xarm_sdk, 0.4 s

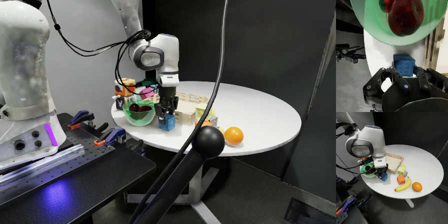R 454 -114 43, -2 1 -100, 100 9 -2, 48. Camera -168 -680 437, 69 62 -39, 67 -74 0
arm.set_servo_cartesian([453.8, -114.5, 43.0, -179.1, -0.5, 95.2])
arm.set_gripper_position(485)

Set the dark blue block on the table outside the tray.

arm.set_servo_cartesian([467.2, -118.1, 38.5, -180.0, -0.3, 95.2])
arm.set_gripper_position(76)
